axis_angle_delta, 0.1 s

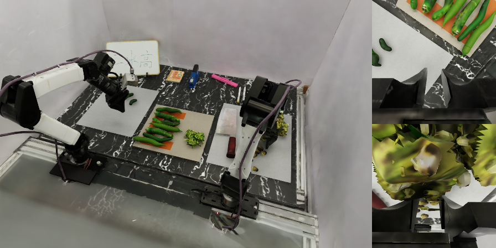R 291 -387 18, 6 0 -100, 8 -100 0, 40. L 227 210 130, 32 -47 -82, -82 -57 0, 27. Camera -427 -285 829, 66 21 -72, 30 -95 -1

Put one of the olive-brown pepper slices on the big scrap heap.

right position: -0.2 0.1 -0.5; rotation: -0.60 0.37 0.70 0.7; gripper: 4.0
left position: 0.0 0.0 0.0; gripper: 2.8
